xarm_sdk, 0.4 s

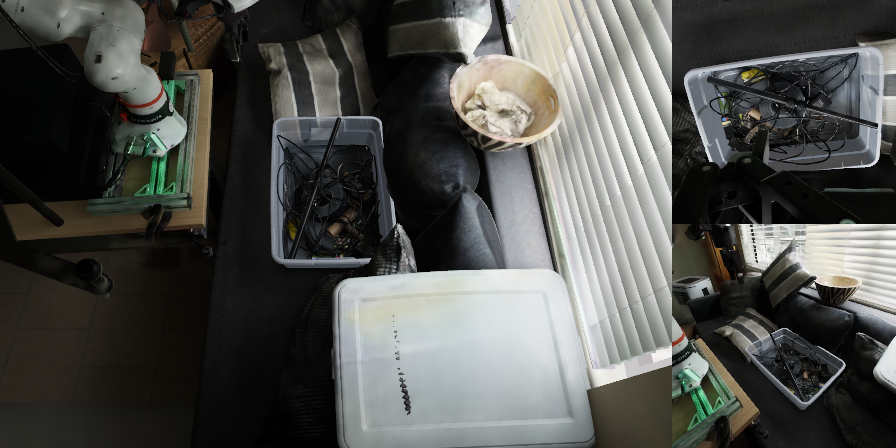R 290 -4 309, 3 -5 -100, 15 99 -5, 87. Camera 472 -909 1149, 2 45 -89, 100 -6 0
arm.set_servo_cartesian([290.5, -3.6, 308.8, -177.4, 2.3, 171.3])
arm.set_gripper_position(850)

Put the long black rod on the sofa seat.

arm.set_servo_cartesian([312.2, -26.7, 239.5, -183.2, -2.5, 156.9])
arm.set_gripper_position(799)
